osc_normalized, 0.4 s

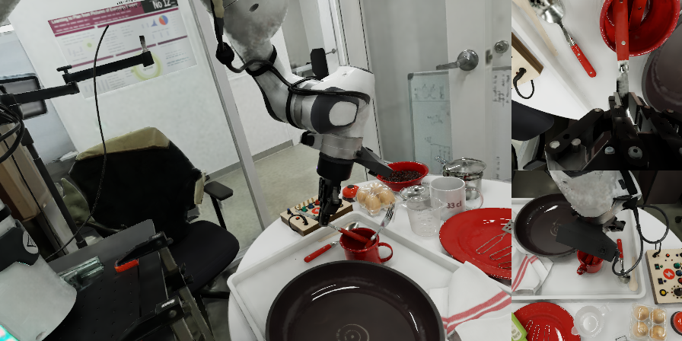R 558 74 150, -34 16 -93, -44 -90 0, 16. Camera 240 -475 551, 31 88 -35, 87 -41 -27

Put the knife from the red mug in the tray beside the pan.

[0.002, 0.004, 0.126, -0.040, -0.083, 0.005, 1.00]
